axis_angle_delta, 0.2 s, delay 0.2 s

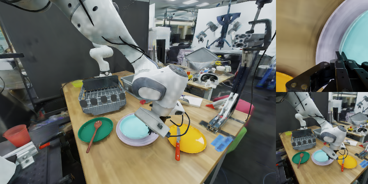R 567 -130 30, -8 30 -95, -23 92 31, 3. Camera 293 -439 447, 51 75 -43, 81 -58 -5

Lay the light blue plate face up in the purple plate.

position: 0.4 -0.2 -0.5; rotation: 0.50 -0.84 -0.19 0.6; gripper: 0.0
